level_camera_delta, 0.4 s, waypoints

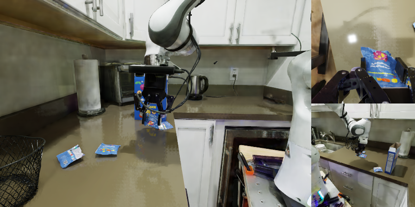R -12 189 536, -8 97 -25, -97 -2 24, 51. Camera 289, 0 23 97, 100 -1 0

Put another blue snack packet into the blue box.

R479385630542501488460
